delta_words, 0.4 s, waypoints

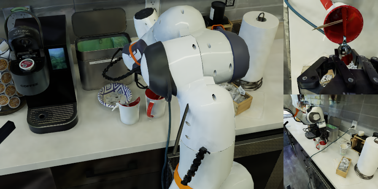R 97 823 1008, 26 95 16, -48 -1 88, 34. Camera 974, 0 66 75, 100 0 0

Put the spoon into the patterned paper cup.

R right 45 up 121 away 28 tipaway 1 ccw 1 tipright 1 close 34
